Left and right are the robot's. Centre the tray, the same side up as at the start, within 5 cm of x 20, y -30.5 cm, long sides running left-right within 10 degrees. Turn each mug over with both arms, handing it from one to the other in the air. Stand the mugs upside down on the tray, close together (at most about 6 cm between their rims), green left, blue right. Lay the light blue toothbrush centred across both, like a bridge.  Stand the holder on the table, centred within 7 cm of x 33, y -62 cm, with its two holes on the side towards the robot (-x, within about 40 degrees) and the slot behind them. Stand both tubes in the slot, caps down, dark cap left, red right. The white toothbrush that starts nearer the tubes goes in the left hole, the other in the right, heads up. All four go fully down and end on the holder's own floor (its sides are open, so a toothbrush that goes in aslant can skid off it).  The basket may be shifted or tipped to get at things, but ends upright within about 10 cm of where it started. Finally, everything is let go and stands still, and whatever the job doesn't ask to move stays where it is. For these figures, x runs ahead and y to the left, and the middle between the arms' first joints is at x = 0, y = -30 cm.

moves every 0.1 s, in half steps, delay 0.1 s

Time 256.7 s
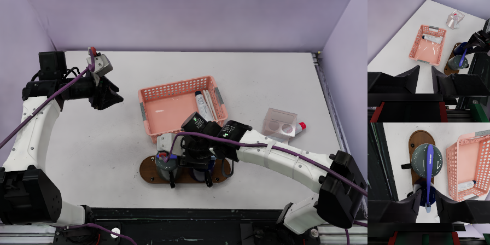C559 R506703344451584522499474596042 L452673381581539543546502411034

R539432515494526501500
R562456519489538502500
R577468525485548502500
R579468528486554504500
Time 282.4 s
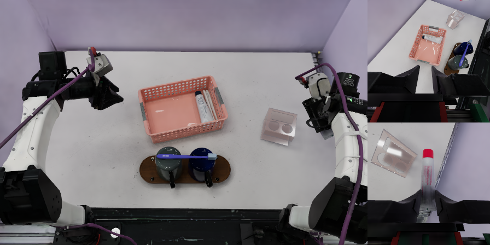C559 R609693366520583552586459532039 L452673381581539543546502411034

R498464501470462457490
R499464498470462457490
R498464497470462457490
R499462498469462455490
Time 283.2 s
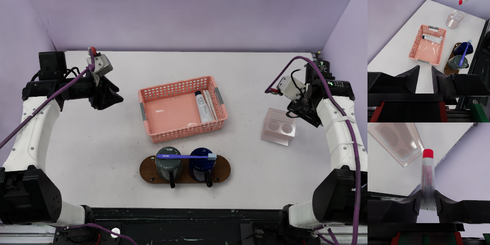C559 R604689369530587540550450571039 L452673381581539543546502411034

R498460501473464453490
R498460501473464453490
R497460502472464452490
R497458502472462452490
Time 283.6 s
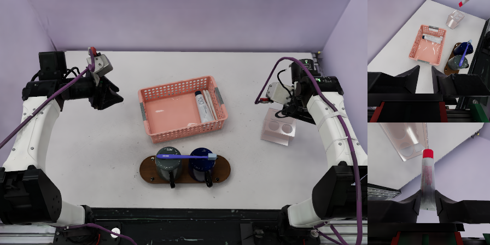C559 R601687371538586535524454585039 L452673381581539543546502411034

R495458503474462451490
R495456503474464451490
R494454506473464449490
R493456508473464449490
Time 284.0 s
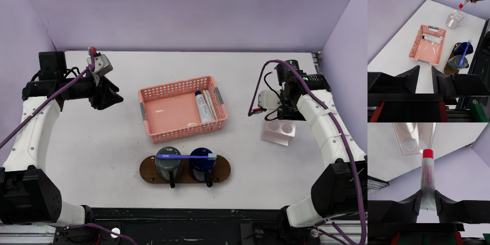C559 R598685372544583534503461592039 L452673381581539543546502411034

R493454511472464447490
R492452514473464446490
R488452519473464446490
R487452521473464446490
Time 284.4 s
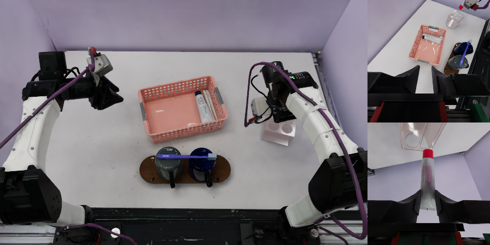C559 R594683376552579534480473594039 L452673381581539543546502411034

R483452526471466445490
R483454531471466445490
R495470528476474451490
R507484519483480459490
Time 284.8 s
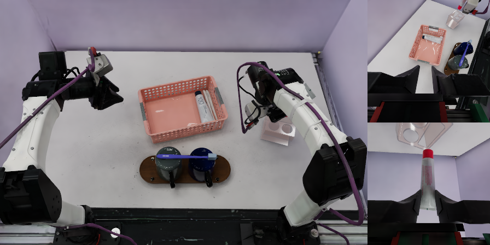C559 R589682382559573534460491591039 L452673381581539543546502411034

R518486511489488469490
R519492505494492473490
R520496502494496478490
R522498501497498479490
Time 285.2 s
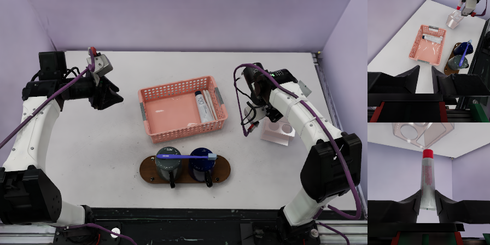C559 R589684383560572535455495589039 L452673381581539543546502411034

R523496500498500480490
R525498499499500482490
R525498499499502482490
R522494499499502482490
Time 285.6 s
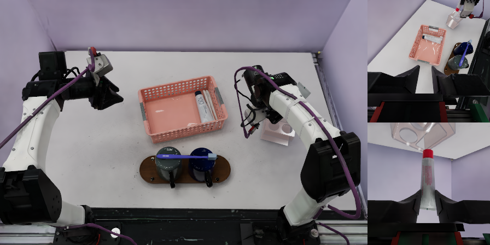C559 R590687384561571535454495589039 L452673381581539543546502411034

R520486498499502482490
R519484496497500483490
R518484494496500481490
R518484492496502481490
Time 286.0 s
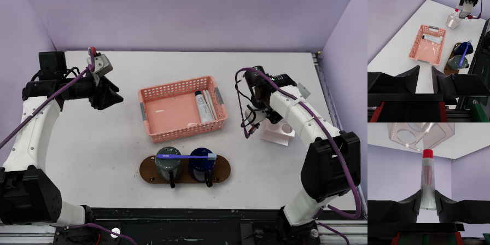C559 R590687385561571536454494589039 L452673381581539543546502411034

R517482490496502481490
R517482490497502483490
R516484491495502484490
R511488491495502487490
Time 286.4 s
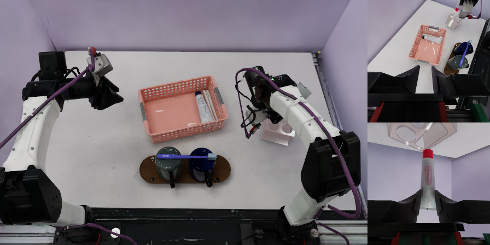C559 R591687385563569536454496589039 L452673381581539543546502411034

R509490492497502490490
R506494494497500495490
hold
hold
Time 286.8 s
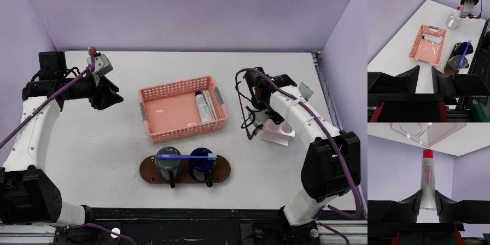C559 R592685384566567534455500589039 L452673381581539543546502411034

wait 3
R497506502
R496512500
R494516501500502504490
R493522500
R489524502501502506490
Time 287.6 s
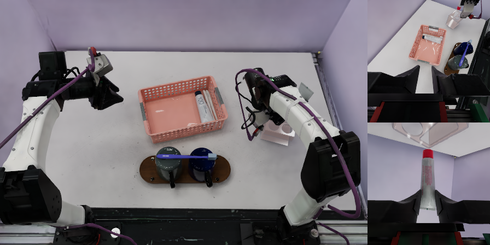C559 R592686383567567533454501589039 L452673381581539543546502411034

R489526502501502506490
R489524502502502508490
R489518504504502507490
R489514504504500507490
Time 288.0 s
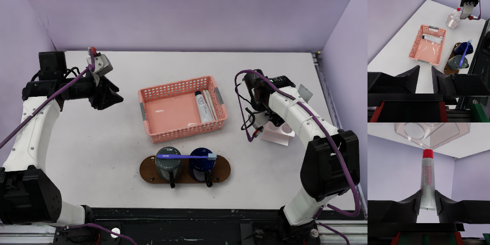C559 R593688383567567532455502589039 L452673381581539543546502411034

R489514504504500507490
R490514506504500507490
R489514504504500507490
R490510506504500507490
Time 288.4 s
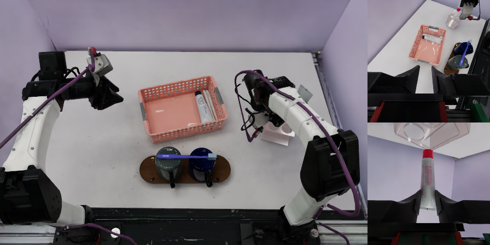C559 R593688383567567533455501589039 L452673381581539543546502411034

R492510502503500505490
R494508501
R496506500
R496502500
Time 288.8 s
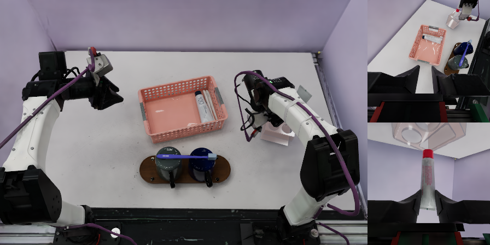C559 R592689383566568533456499590039 L452673381581539543546502411034

hold
R498504501
R500510500
R500514500
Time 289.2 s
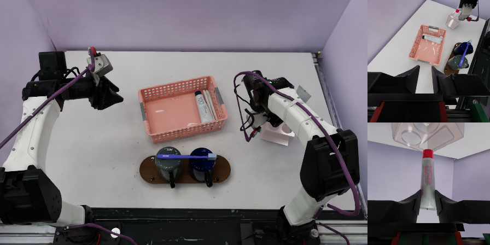C559 R592690383565568534455498590039 L452673381581539543546502411034

R500518500
R501518502
R501516502
R501516502
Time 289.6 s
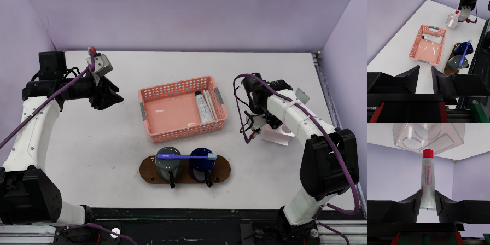C559 R592693383565568533455499590039 L452673381581539543546502411034

R501514502
R502514503
R502516503
R502516503
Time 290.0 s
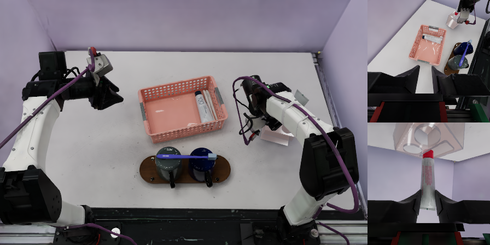C559 R592695383565568533455499590039 L452673381581539543546502411034

R503516501
R503516501
R503516501
R504514502
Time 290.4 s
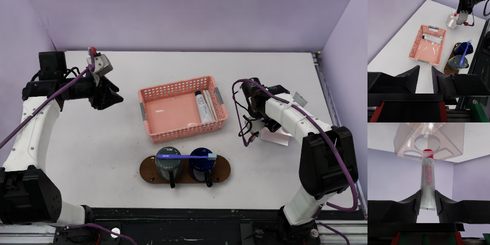C559 R592698383565568533455499590039 L452673381581539543546502411034

R504516502
R504516502
R504516502
R504516502
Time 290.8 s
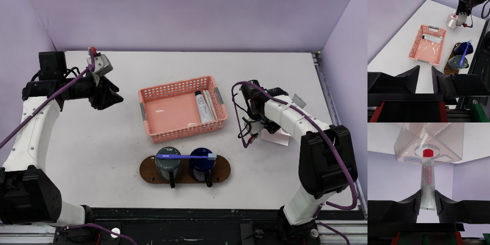C559 R592700383565568534455499590039 L452673381581539543546502411034

R504516502
R505514501
R505516501
R505516501
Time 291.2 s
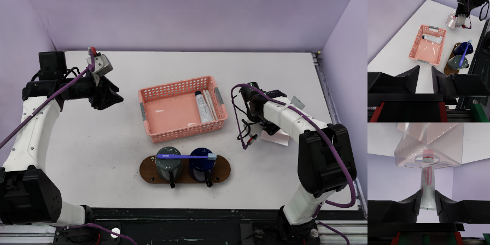C559 R592703383565568534455498589039 L452673381581539543546502411034

R504516502
R504516502
R505518501
R505516501
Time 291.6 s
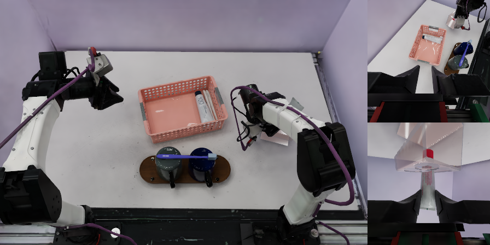C559 R591706383565568534455498589039 L452673381581539543546502411034

R505516501
R505516501
R505516501
R505516501
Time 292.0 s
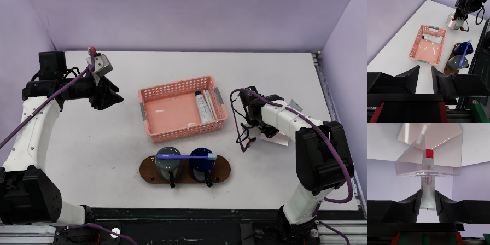C559 R591708383565568534455498589039 L452673381581539543546502411034

R505518501
R505516501
R505510501
R505504501
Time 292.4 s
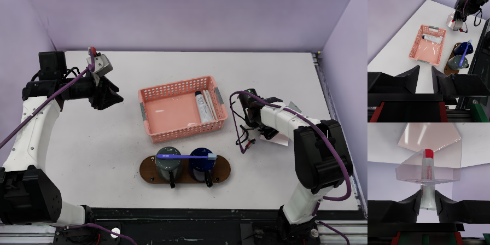C559 R591711383565568534455498589039 L452673381581539543546502411034

R505500501
R504500500
R504500500
R504500500
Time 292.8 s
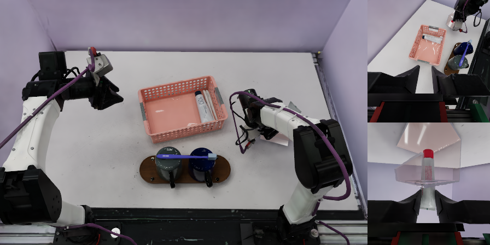C559 R591711384565568534455498589039 L452673381581539543546502411034

R504500500
R504500500
hold
hold
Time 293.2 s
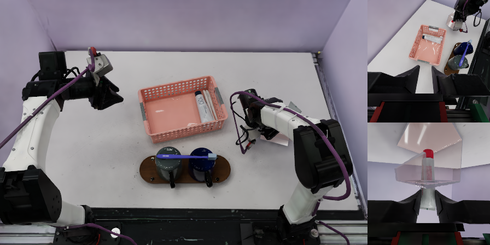C559 R592711384565568534455499589039 L452673381581539543546502411034

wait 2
R500500500500502500515
R500498500500502500515
R500498500500502500515
R500496500
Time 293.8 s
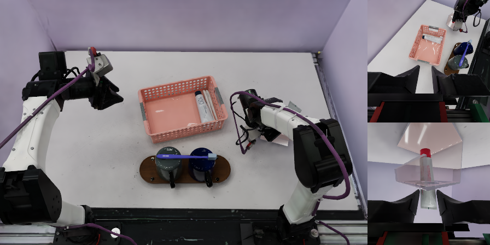C559 R592711384565568534455499589053 L452673381581539543546502411034

R500496500
R500496500
R500496500
R501496502
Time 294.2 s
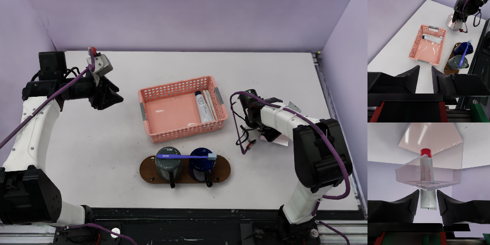C559 R592711383565568533455500589053 L452673381581539543546502411034

R499496503
R499496503
hold
hold
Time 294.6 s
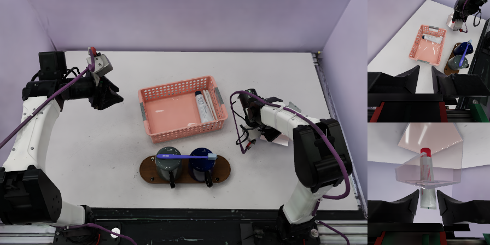C559 R592711383565568533455499590053 L452673381581539543546502411034

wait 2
R478486490500498500507
R455470478500498500507
R452432477500498500505
R456396477
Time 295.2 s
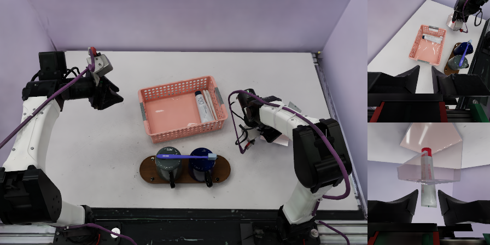C559 R588709382565569533455500589059 L452673381581539543546502411034

R476380479505506504500
R487376478507510508500
R485406479509516516500
R476438479509520520500
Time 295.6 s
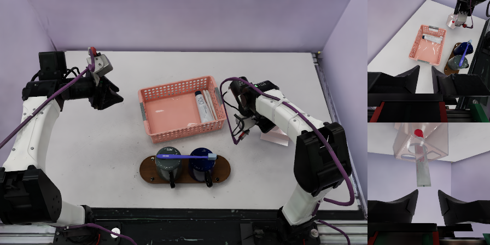C559 R584691384564568535459492591059 L452673381581539543546502411034

R464472482513524530500
R454496488514526536500
R447514492516530539500
R444520495517532541500
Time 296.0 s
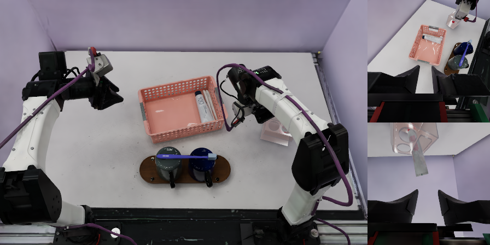C559 R579685384559573535474477594059 L452673381581539543546502411034

R442518496519532545500
R441516497522532545500
R439516498522534545500
R436518500522534545500
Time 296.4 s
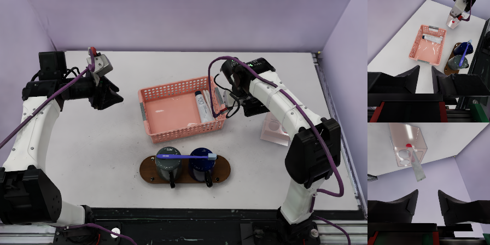C559 R573685385552578535491464593059 L452673381581539543546502411034

R433522504521534548500
R432524502521532548500
R430522503521532548500
R425522506523532547500
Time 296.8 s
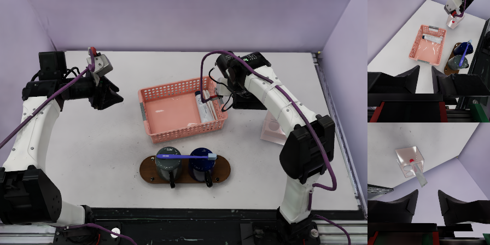C559 R566687387542582537516452586059 L452673381581539543546502411034

R419522512524534549500
R418526515524534549500
R415526517525534550500
R413526521526534552500
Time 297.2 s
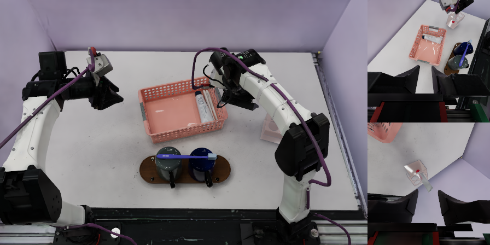C559 R559689388536585540536448578059 L452673381581539543546502411034

R409526523526534552500
R404524526527532554500
R402526527527532554500
R399526529527532554500
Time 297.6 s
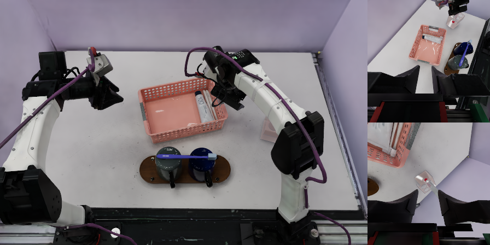C559 R550693390527586544557449564059 L452673381581539543546502411034

R397528530527534554500
R395530531527534554500
R395530531527534554500
R397528530528532556500
